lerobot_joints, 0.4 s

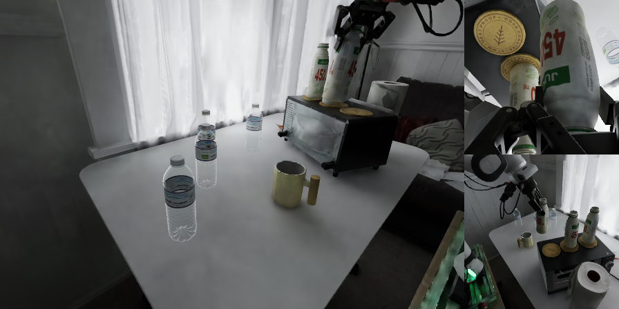R joints -6 -34 -15 -149 -21 142 34, 441 -184 396, 38 -23 -90, 62 78 6, 56. Camera 109 497 399, 69 -58 -44, -63 -78 3
{"j1.pos": -6.0, "j2.pos": -33.6, "j3.pos": -14.8, "j4.pos": -149.1, "j5.pos": -21.4, "j6.pos": 142.0, "j7.pos": 33.8, "grip.pos": 64}

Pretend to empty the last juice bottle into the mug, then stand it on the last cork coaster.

{"j1.pos": -7.4, "j2.pos": -32.8, "j3.pos": -21.5, "j4.pos": -149.0, "j5.pos": -24.4, "j6.pos": 147.0, "j7.pos": 23.2, "grip.pos": 18}
